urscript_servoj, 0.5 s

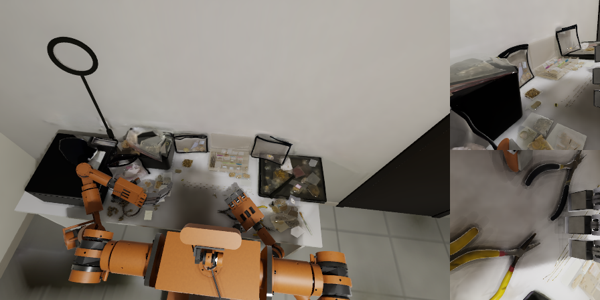R joints 88 -71 -131 -105 -135 1 135, 315 -92 19, -1 -8 -100, -99 15 -1, 78, tips -130 -45 138, -181 -131 129, -157 -161 127, -134 -188 114. L joints -97 -54 -118 86 -106 -135 -21, 413 424 151, 94 1 -34, 12 -94 33, 121, tips -132 38 143, -217 178 106, -192 209 104, -161 233 93. Camera -89 -36 1356, 53 4 -85, 10 -99 2
servoj([1.5399, -1.2319, -2.2828, -1.8392, -2.3559, 0.0114, 2.3548]) # right
rq_move(81) # right
set_thumb([-0.130, -0.045, 0.138]) # right
set_index([-0.181, -0.131, 0.129]) # right
set_middle([-0.157, -0.161, 0.127]) # right
set_ring([-0.134, -0.188, 0.114]) # right
servoj([-1.7012, -0.9481, -2.0641, 1.4945, -1.8474, -2.3510, -0.3744]) # left
rq_move(0) # left
set_thumb([-0.132, 0.038, 0.143]) # left
set_index([-0.217, 0.178, 0.106]) # left
set_middle([-0.192, 0.209, 0.104]) # left
set_ring([-0.161, 0.233, 0.093]) # left

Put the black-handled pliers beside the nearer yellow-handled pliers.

servoj([1.3575, -1.3176, -2.2256, -1.8600, -2.4365, 0.0709, 2.2642]) # right
rq_move(83) # right
set_index([-0.180, -0.131, 0.129]) # right
set_middle([-0.157, -0.160, 0.127]) # right
set_ring([-0.133, -0.187, 0.114]) # right
servoj([-1.7056, -0.9515, -2.0609, 1.4978, -1.8471, -2.3488, -0.3806]) # left
set_middle([-0.192, 0.209, 0.105]) # left
